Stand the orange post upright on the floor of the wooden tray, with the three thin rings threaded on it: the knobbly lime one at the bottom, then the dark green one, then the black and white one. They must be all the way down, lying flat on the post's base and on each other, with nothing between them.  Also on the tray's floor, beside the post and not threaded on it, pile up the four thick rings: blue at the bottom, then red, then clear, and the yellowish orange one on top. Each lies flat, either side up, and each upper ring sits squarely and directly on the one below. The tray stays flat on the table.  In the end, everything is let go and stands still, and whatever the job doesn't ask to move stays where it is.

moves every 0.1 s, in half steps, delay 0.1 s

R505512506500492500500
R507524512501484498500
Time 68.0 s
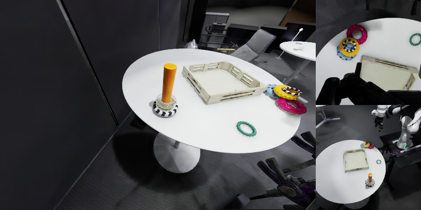C546 R632502313493599508412498452088e662418192

R516550524499470498500
R521570536499458496500
R525586541499450496500
R526594544500446494500
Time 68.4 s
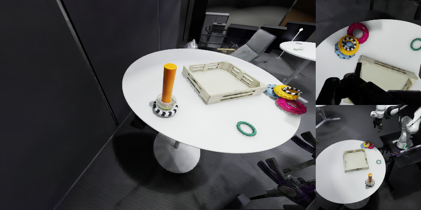C546 R634509317493600506421498438088e662416198

R528596544500444494500
R528594544500444494500
R526592544500444494460
R526592544502442494460
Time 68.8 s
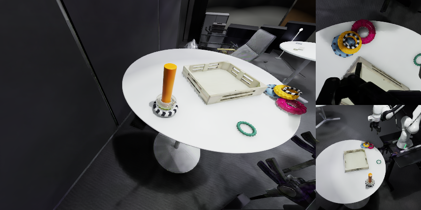C546 R637521322493600504438499422087e661413209

R528590544502442494460
R528590546502442492465
R528590546500444494475
R525588547500444494484
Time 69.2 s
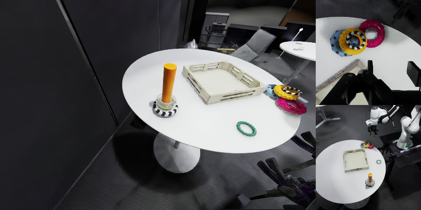C546 R641535327495600502462500407053e658411222

R522588551499444496493
R522590553499444496500
R522592551500446494500
R523590549500448494500
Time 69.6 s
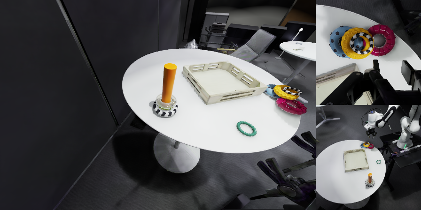C546 R645547332496600501490500401041e651411237

R517568539502462494500
R515560534501466496500
R510550530501470498500
R504544526502472499500
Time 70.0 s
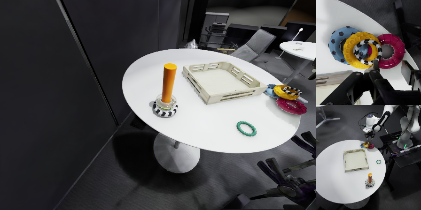C546 R647558336499600499510499400041e642414249

R503538524502476499500
R502530520502482501500
R504524516502488501500
R504520514501492502500
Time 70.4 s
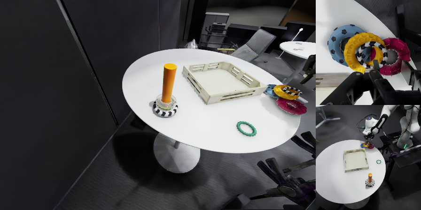C546 R648565338501600499522498402041e637417256

R505518512503494503500
R503518511503494503500
R503520509503496503500
R501516509
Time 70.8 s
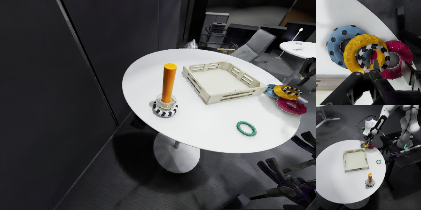C546 R648567338501600499524498403041e636419258

R501512509
R501506509
R499502510
R499500510
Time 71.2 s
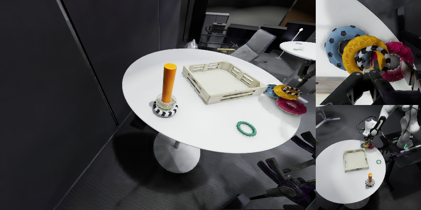C546 R648569338501600498524498403041e635419260

R500498508
R500498506
hold
hold
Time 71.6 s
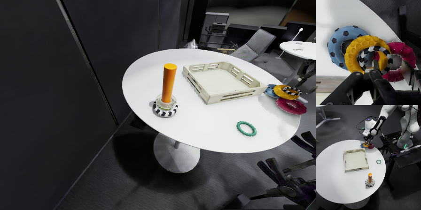C546 R648569339500600500525500403041e636420260

hold
hold
R498506501
R497510503
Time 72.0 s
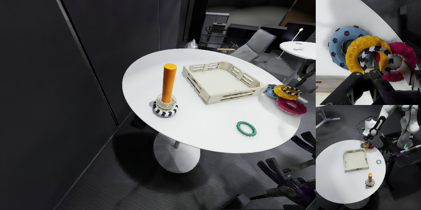C546 R648569339500600500525500403041e636420260

R498512506
R498516506
R501520504
R501518504
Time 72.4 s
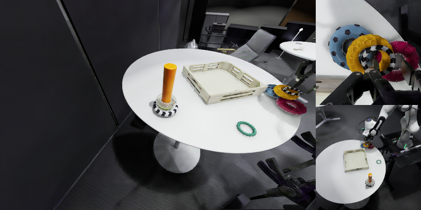C546 R647570340499600500525500403041e635420262

R503520503
R503520503
R501518502
R501518502
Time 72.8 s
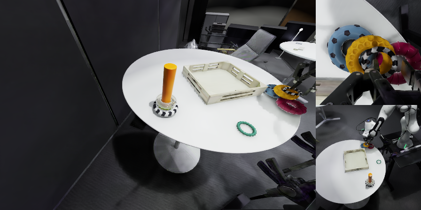C546 R647573340499600500525500403041e634422264

R501520502
R501518502
R504518501
R504520501
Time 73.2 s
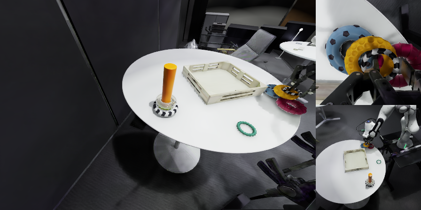C546 R647575340499600500525500403041e634423266

R502518501
R502518501
R501518498
R501516498
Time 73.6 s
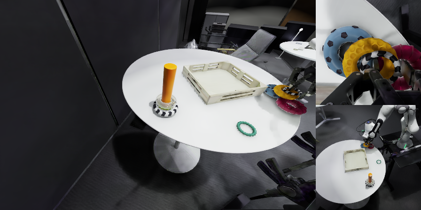C546 R647578340499600500525500403041e633424267

R502510499
R502506501
hold
hold
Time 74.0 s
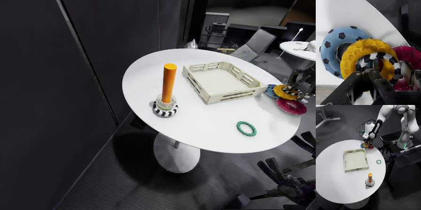C546 R647579339500600500525500403041e633425269

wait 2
R500502500500498500460
R500502500500498500460
R500500500500500500462
R500500500500500500471
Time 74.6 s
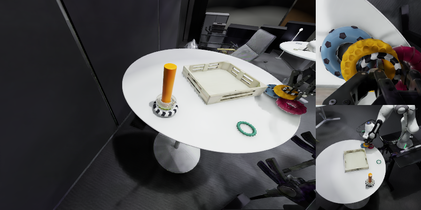C546 R647579339500600500525500403025e633425269

R500500500500500500478
R500500500500500500481
R500500500500500500482
R500500500500500500483
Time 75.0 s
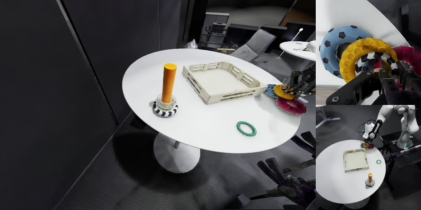C546 R647579339500600500525500403018e633425268

R500500500500500500483
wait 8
R500480494
R501462490
R486444479500512500490
R469428465498522499490
R437434447496534501490
R414446432496538501490
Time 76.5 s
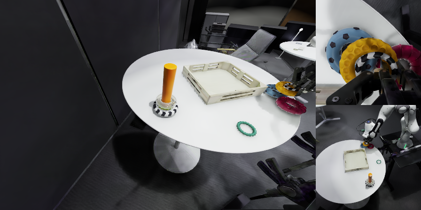C546 R647575340500600501520501402017e633423265

R419462431496534501490
R419478431496536501490
R420488432496540501490
R433492440496536501490
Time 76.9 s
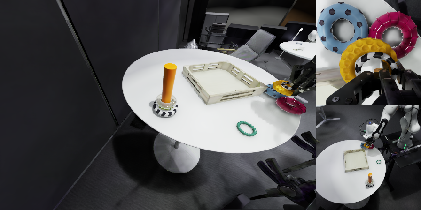C546 R632571333499600500500500400017e631419258

R430500443498538501490
R427504444498540499490
R432506450500536500490
R428516449499538502490
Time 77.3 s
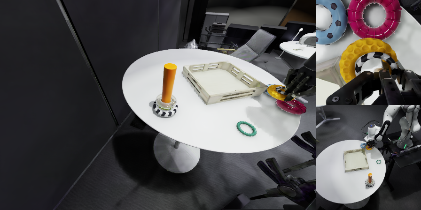C546 R623572328500600498485498401017e629419256

R433522452499538502490
R441528455500536500490
R464522468501526498490
R477528472499522498490
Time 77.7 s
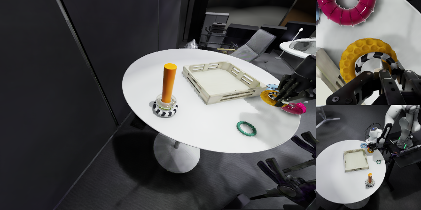C546 R613575323498600498470498405017e625420255

R488530478499520498490
R491532481501520498490
R493530483501518498490
R494522486501514498490
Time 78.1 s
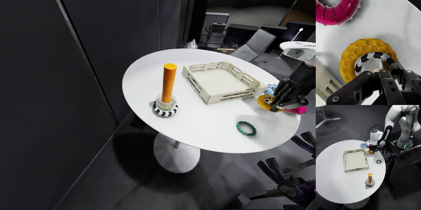C546 R611580320498600498462497407017e622421257

R499518489501510498490
R500516494500508500490
R502516494500508500490
R504518495
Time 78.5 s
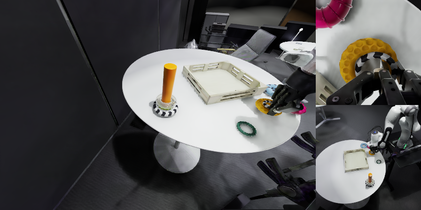C546 R610583319498600498459498409017e620423258

R503518497
R501512498
R500508500
hold
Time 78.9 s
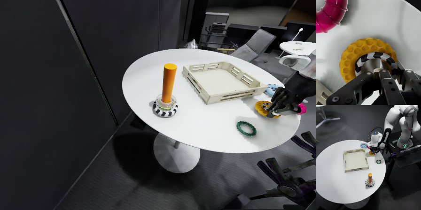C546 R610585318498600498457498410017e619424260

hold
hold
hold
R500498500500498500521
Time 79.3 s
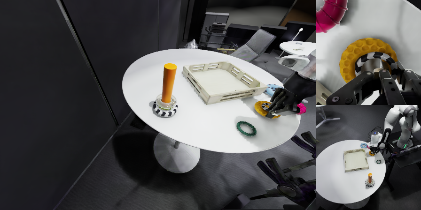C546 R610585318498600498457498410017e619425261

R500498500500498500521
R500498500500500500521
R501498498500500500513
hold
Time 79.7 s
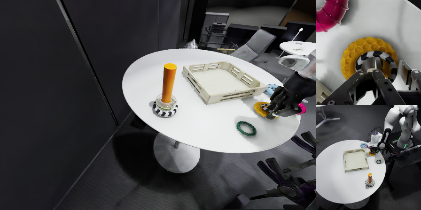C546 R610585318498600498457498410036e619425261

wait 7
R503482497
R504464495
R505442491
R503424484498504499500
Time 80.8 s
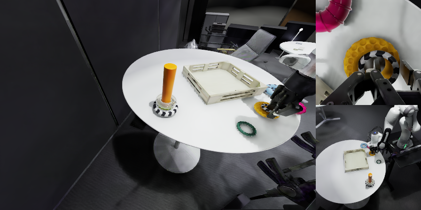C546 R611584320499600499458499409038e620424259

R516416496498516501500
R529414513498526501500
R544430532498530501512
R555448546498532501512
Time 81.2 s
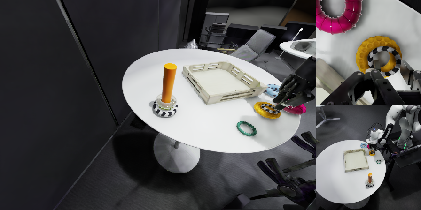C546 R614574323499600500452499412039e625419253

R553462552496532499510
R554476563497532497500
R558486572497532497500
R558494576497530495500
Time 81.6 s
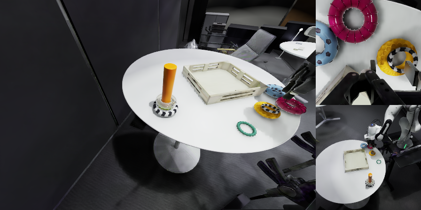C546 R622568330497600501439499421050e630417253

R562506579495532494500
R559516581495532494500
R554524577495532494500
R536524559495524494500
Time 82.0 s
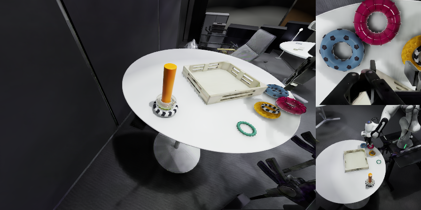C546 R632566341498600502429500430050e630419257

R527532548495522496500
R519534541495520496500
R514536536496520499500
R513534533496518499500
